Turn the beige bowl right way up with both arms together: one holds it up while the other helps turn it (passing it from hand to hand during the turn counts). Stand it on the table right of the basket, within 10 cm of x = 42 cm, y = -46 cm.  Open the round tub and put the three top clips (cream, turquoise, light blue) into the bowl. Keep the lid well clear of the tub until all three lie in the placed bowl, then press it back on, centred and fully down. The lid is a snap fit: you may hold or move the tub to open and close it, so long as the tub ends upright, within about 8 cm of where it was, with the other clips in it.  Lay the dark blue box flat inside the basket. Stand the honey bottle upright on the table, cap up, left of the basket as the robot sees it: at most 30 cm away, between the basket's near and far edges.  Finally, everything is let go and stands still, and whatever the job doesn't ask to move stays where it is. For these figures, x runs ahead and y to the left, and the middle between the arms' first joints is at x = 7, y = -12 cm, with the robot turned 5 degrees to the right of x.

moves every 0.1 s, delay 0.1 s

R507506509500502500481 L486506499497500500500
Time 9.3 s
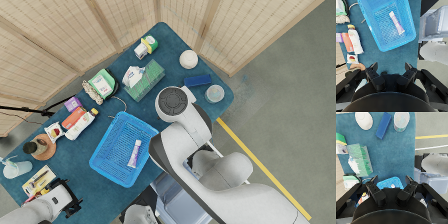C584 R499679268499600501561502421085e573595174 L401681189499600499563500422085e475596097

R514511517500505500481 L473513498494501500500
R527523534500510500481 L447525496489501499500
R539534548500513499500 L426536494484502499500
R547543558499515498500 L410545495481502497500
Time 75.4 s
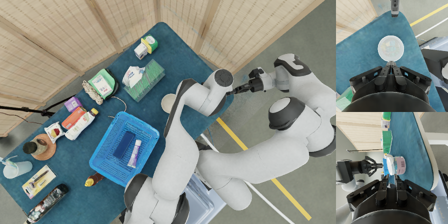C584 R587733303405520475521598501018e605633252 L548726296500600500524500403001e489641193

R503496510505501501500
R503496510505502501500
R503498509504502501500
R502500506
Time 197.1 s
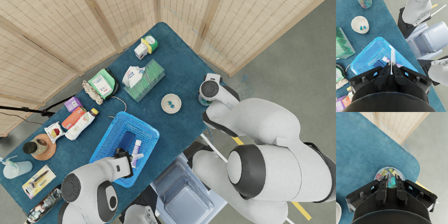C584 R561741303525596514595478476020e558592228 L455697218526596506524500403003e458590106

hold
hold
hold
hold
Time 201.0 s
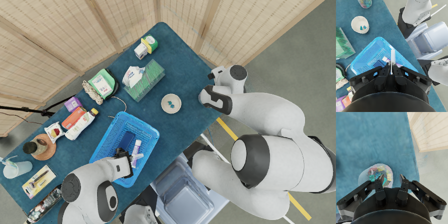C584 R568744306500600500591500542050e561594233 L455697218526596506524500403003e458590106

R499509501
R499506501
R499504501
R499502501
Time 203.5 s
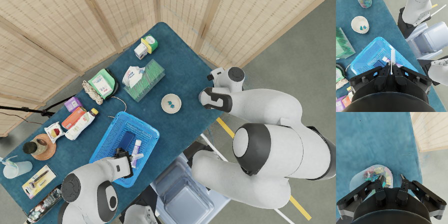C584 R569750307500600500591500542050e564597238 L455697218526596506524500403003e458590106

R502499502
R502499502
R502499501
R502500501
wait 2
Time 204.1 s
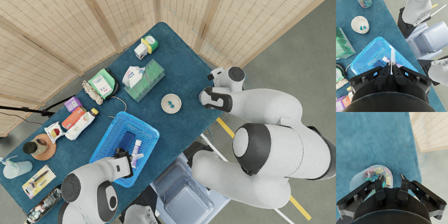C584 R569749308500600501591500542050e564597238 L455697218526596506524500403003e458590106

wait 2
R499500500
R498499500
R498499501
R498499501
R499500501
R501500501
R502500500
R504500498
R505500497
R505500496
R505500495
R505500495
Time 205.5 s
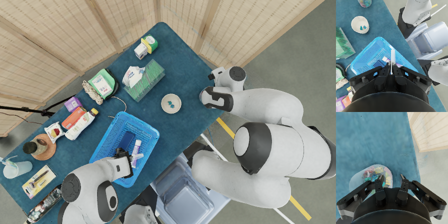C584 R570749308500600500591500541050e564597239 L455697218526596506524500403003e458590106

R503500495
R502499495
R501499495
R500499496
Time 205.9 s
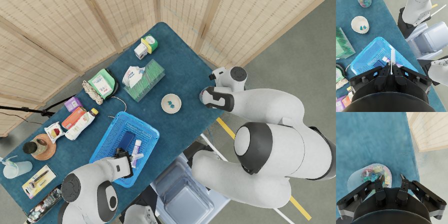C584 R571750308500600500591500541050e564597239 L455697218526596506524500403003e458590106

R500499496
R500499496
R500499496
R499499496
R499499496
R499499496
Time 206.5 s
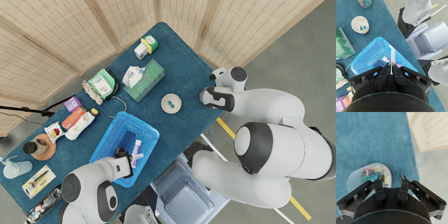C584 R571750307500600500591500542050e565597238 L455697218526596506524500403003e458590106

R499499497
R499498498
R499498499
R499498500
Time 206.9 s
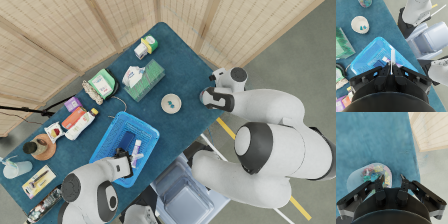C584 R571750306500600500591500542050e565597238 L455697218526596506524500403003e458590106

R499497500
R499497500
R499497500
R499498500
R499498500
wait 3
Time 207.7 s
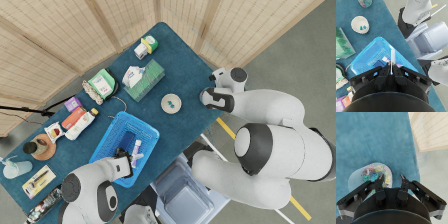C584 R571749306500600500591500542050e564597238 L455697218526596506524500403003e458590106

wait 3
R499493500
R498485500
R498471499
R499459498
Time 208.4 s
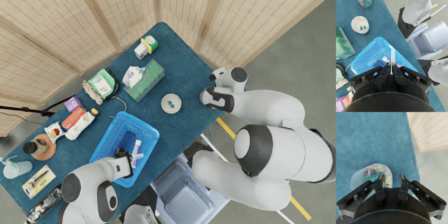C584 R570747307499600501591500541050e563595235 L455697218526596506524500403003e458590106

R500454497
R500454496499500499500
R496467494499508499500
R493481493498516499500
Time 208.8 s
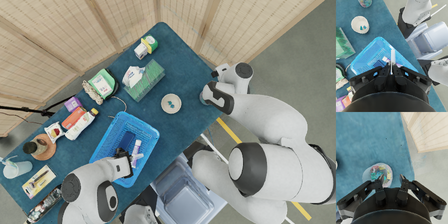C584 R570736307499600501591500541050e558591227 L455697218526596506524500403003e458590106

R488493492498524500500
R484500493498530500500
R481502495498533501500
R480501496498534500500
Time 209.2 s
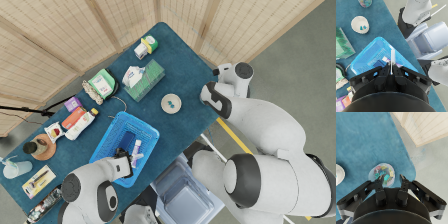C584 R568733305500600501599500514050e555590222 L455697218526596506524500403003e458590106

R480499497499534500500
R480498497499534500500
R481498497500534500500
R481498497500534500500
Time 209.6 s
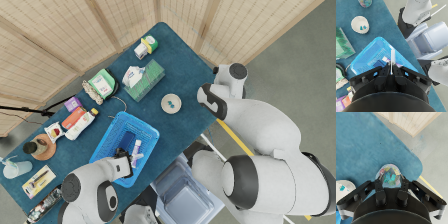C584 R562734304500600500598500480050e554590222 L455697218526596506524500403003e458590106

R483497498500529500500
R485497499500525500500
R490497500500516500500
R493497501500509500500
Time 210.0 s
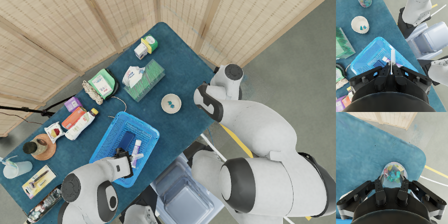C584 R559734303500600500590500455050e553590221 L455697218526596506524500403003e458590106

R495498501500505500500
R496498501500504500500
R496498501
R496498501
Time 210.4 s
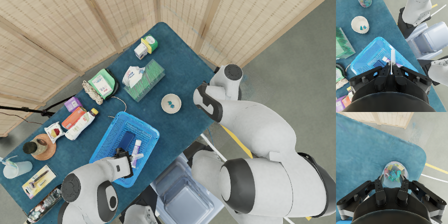C584 R559734303499600500588500453050e552590221 L455697218526596506524500403003e458590106

R496498501
R497498501
hold
hold
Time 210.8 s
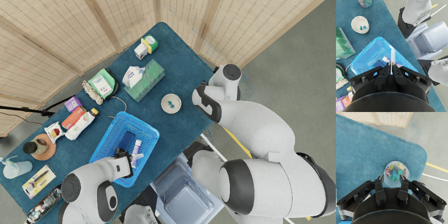C584 R557733303500600500587500451050e552589221 L455697218526596506524500403003e458590106

R503500500
R503500499
hold
hold
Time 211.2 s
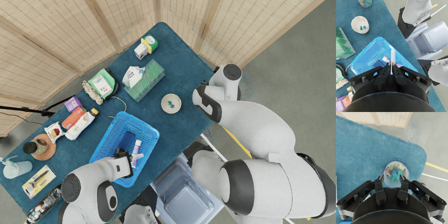C584 R558733304500600500587500451050e552589221 L455697218526596506524500403003e458590106

hold
hold
hold
hold
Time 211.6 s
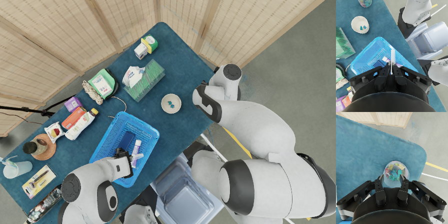C584 R558733303500600500587500451050e552589221 L455697218526596506524500403003e458590106

hold
R499499505499504503500
R499499509499508506500
R498498516498514510500
R498499521497518513500
R497501524496520515500
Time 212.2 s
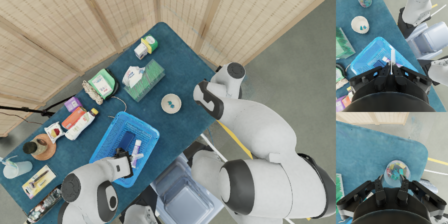C584 R557732304493600499581505442050e552589221 L455697218526596506524500403003e458590106

R497504527496520516500
R498509526496519516500
R499513525496518515500
R499521520496513511500
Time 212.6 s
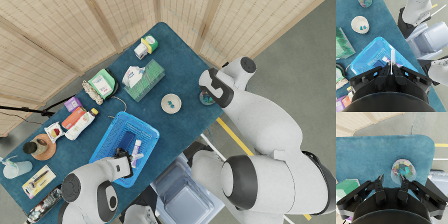C584 R555729310477597500563515424050e554590224 L455697218526596506524500403003e458590106

R498528515497507507500
R495534511498504504500
R494538509499502503500
R494537510
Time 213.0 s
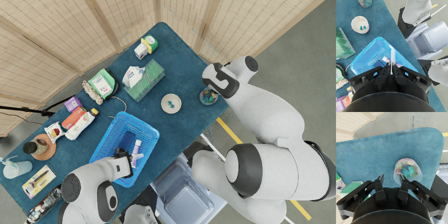C584 R554734312471596499557516420050e557592230 L455697218526596506524500403003e458590106

R493534510
R493530512
R493527512
R494522512
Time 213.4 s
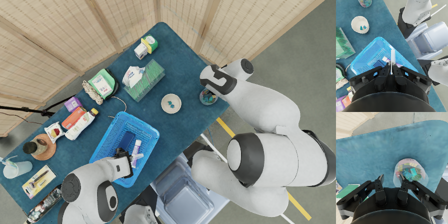C584 R552741312471596498557516420050e559594235 L455697218526596506524500403003e458590106

R496517511
R498514511
R499512510
R499511510
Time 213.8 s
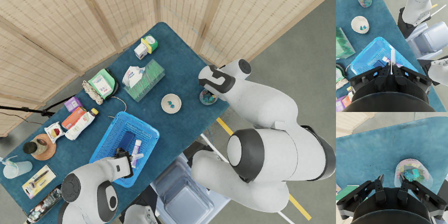C584 R552742312471596498557516420050e560596237 L455697218526596506524500403003e458590106

R499512509
R499511508
R499509505
R501506503
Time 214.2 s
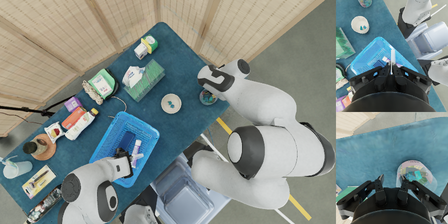C584 R551745314471596499557517420050e561597239 L455697218526596506524500403003e458590106

R502501502
R502498500
R501496499
R500496498
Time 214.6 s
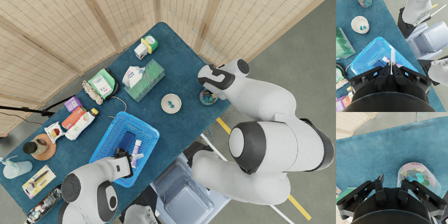C584 R552746315470595500557518420050e562598241 L455697218526596506524500403003e458590106

R499497498
R500497498
R500497498
R500497498
R500497498
R500497498
R500497498
R500498497
R500499497
